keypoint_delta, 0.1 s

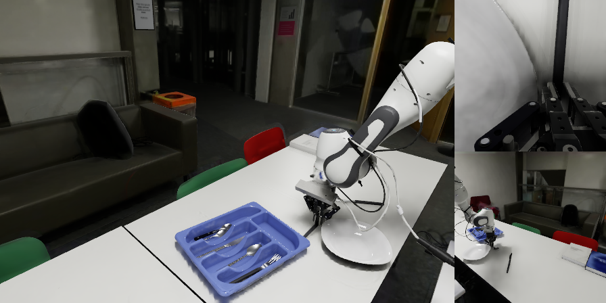R 347 638 838, 1 100 -2, -73 2 69, 11. Camera 668, 1 41 91, 100 -3 0

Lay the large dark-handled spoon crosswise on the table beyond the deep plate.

R495510511490500512506499497
